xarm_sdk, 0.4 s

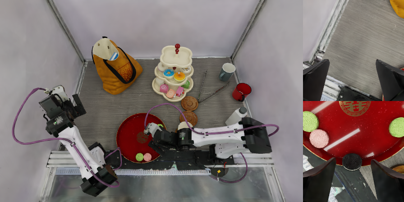R 59 -13 84, 30 51 -81, 86 -50 0, 63. L 178 418 248, 69 33 -65, 43 -90 -1, 86. Camera -185 -6 963, 50 4 -86, 1 -100 -4
right.set_servo_cartesian([59.3, -12.7, 83.7, 179.8, -36.2, 59.9])
right.set_gripper_position(617)
left.set_servo_cartesian([178.2, 417.7, 247.7, -179.5, -49.7, 24.9])
left.set_gripper_position(843)

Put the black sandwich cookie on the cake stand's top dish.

right.set_servo_cartesian([54.3, -10.8, 44.9, 180.4, -36.2, 57.3])
right.set_gripper_position(611)
left.set_servo_cartesian([178.2, 417.7, 247.7, -179.5, -49.8, 24.9])
left.set_gripper_position(845)
